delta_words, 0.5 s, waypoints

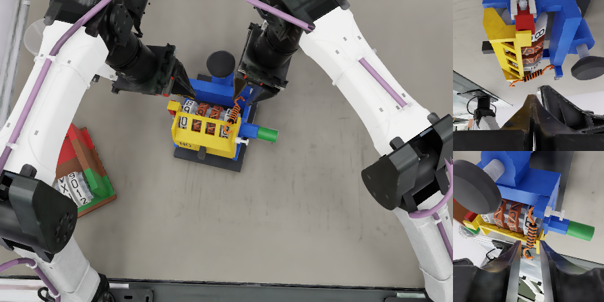R -24 743 346, -38 92 1, 88 37 -28, 23. L -119 702 332, 27 96 0, 25 -7 97, 0. Camera 891, -7 95 31, 100 7 0

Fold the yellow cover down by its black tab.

R right 2 down 1 near 5 ccw 1 tipright 2 open 1
